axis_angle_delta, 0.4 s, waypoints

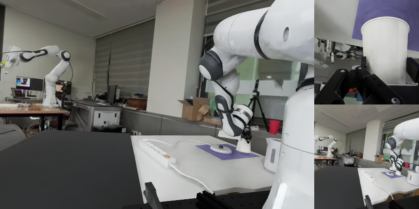R 634 -490 91, 19 -72 -66, 94 33 -10, 65. Camera -168 338 311, 96 -27 -4, -27 -96 10

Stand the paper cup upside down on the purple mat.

position: 1.0 -0.8 -0.5; rotation: -0.16 -0.99 0.00 2.5; gripper: 6.5
